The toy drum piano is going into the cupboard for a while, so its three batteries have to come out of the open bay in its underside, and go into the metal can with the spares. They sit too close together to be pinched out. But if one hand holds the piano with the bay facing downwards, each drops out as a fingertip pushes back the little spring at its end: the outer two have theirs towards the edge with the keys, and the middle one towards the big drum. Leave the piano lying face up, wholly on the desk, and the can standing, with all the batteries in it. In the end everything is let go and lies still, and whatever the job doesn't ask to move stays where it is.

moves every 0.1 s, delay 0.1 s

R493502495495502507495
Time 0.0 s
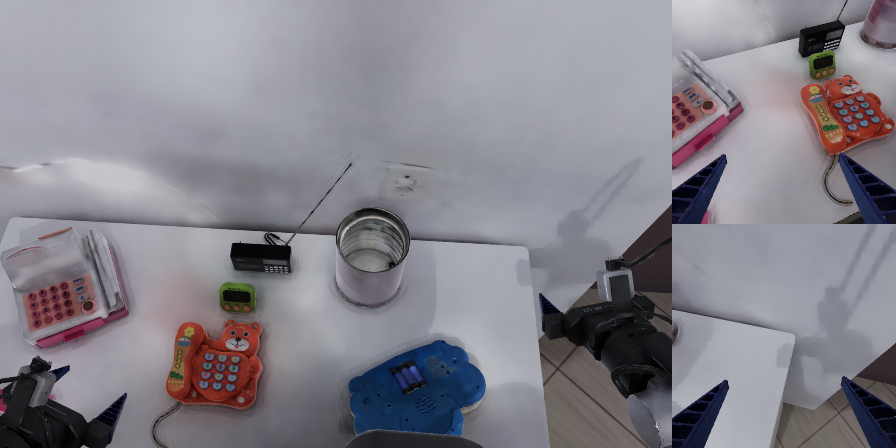C560 R593720347484555582598498521104e614724251 L405722308533558575592500460103e402682195

R486503489490504515495
R480502485485505522489
R476503481481507528491e513481505
R473503480480508530486e514481499
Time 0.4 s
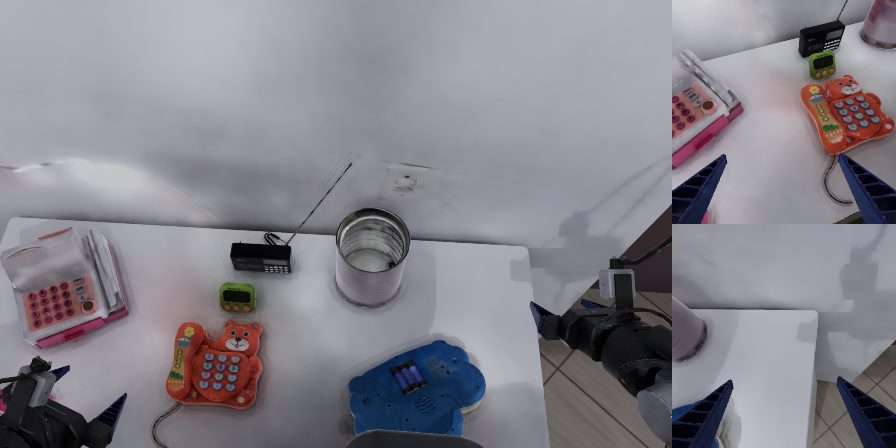C560 R585721340470566569594533509092e615721254 L405722308533558575592500460103e402682195

R474507478478509530490
R472507477476510527486
R471505477475511524490e507488500
R469506476472513519485e513479500
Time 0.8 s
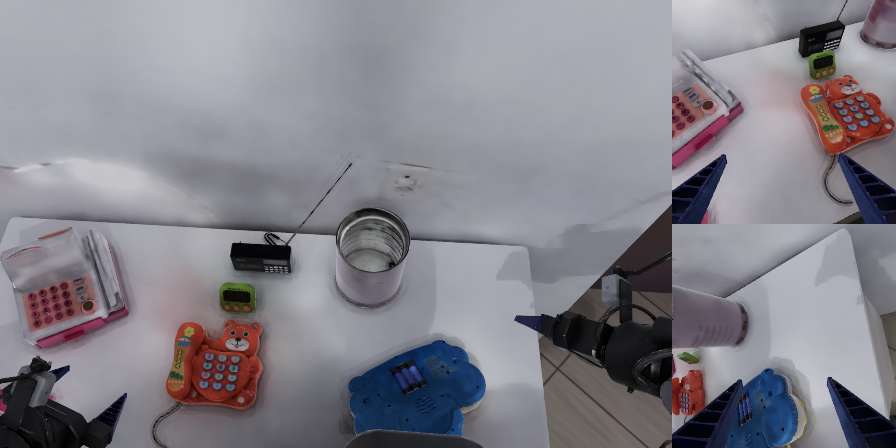C560 R572723330451571550572565477074e618716256 L405722308533558575592500460103e402682195

R471509475468514515489
R469507475467514513484
R469507475467515511489e508478508
R468507474468517506484e511472505
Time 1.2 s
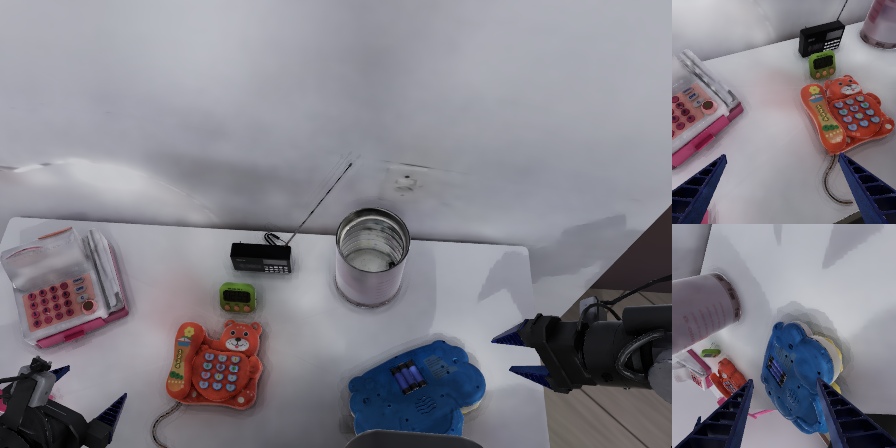C560 R558727317445581520546550426052e621708260 L405722308533558575592500460103e402682195

R469508473468519502489
R466508472470519498484
R466508471470520494488e499473522
R465507470472521491484e497470525
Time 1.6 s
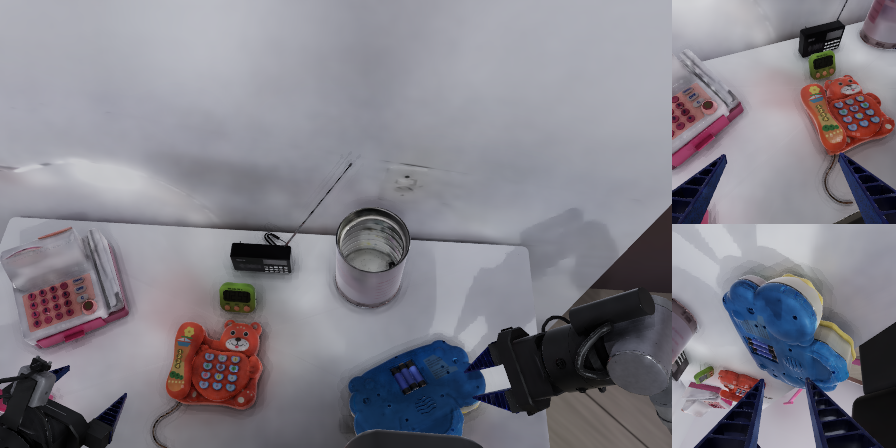C560 R544730305452588497517506402031e620699267 L405722308533558575592500460103e402682195

R466508471473522489490
R464507470478523487495
R463507469481525483500
R464507470484525482500e470479543
